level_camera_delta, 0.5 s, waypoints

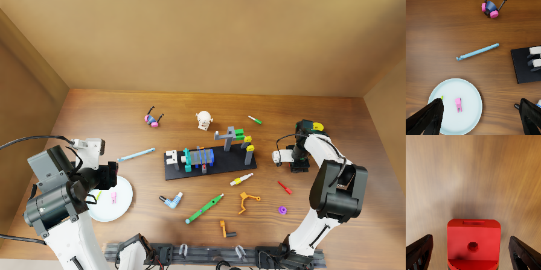R 397 861 334, 16 99 -2, 2 2 100, 71. L -292 583 219, -4 77 63, 100 4 1, 70. Camera 895, 0 87 49, 100 0 0

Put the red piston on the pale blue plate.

R504514499500500500501 L500500500500500500500
